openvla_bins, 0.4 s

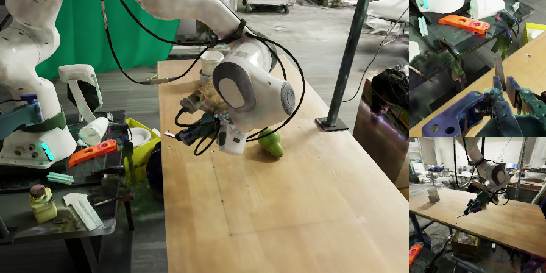R -63 -3 918, -69 21 70, 54 -50 68, 10. Camera 612, 0 -81 -59

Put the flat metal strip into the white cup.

137 92 155 120 131 104 0
